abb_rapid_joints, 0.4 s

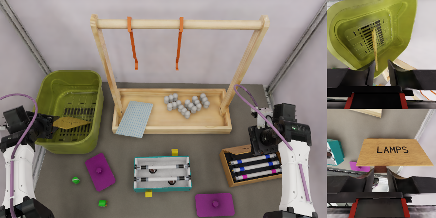R joints -11 92 97 -77 -6 -21, 314 -363 222, 30 6 -95, 19 -98 0, 40. L joints 24 93 82 -36 11 -62, 423 429 217, 68 11 -73, 73 -19 65, 40. Camera 4 -2 1050, 50 0 -86, 1 -100 1
T_ROB_R: MoveAbsJ [-11.4,92.4,97.2,-76.7,-6.4,-21.4], vmax, fine, tool0;
T_ROB_R: g_MoveTo 40.0;
T_ROB_L: MoveAbsJ [24.3,92.6,82.4,-36.5,10.6,-61.5], vmax, fine, tool0;
T_ROB_L: g_MoveTo 39.8;

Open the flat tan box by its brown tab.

T_ROB_R: MoveAbsJ [-8.2,102.3,110.2,-72.4,-7.9,-17.2], vmax, fine, tool0;
T_ROB_R: g_MoveTo 36.9;
T_ROB_L: g_MoveTo 39.7;
